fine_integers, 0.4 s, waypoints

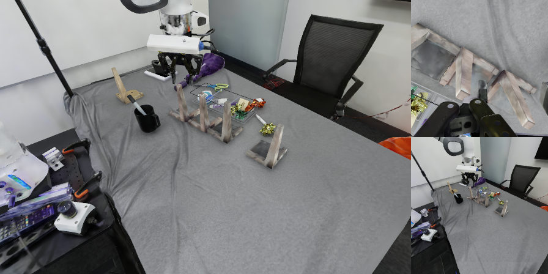R 568 -126 274, 0 12 -99, -69 72 9, 56. Camera 263 -713 611, 40 62 -68, 81 -59 -6
56758,-12592,27403,-11461,28752,1689,5562

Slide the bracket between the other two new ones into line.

66575,-21942,23464,-3656,31292,851,5622
